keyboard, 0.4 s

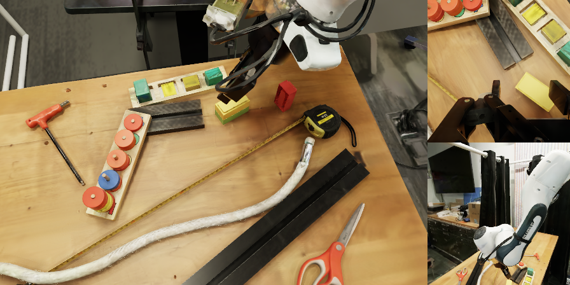R 28 487 361, -47 88 0, 34 18 92, 56. Camera 601, 0 89 46, 100 0 0

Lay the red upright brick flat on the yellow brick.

> d43 f2 w17 i3 q15 j6
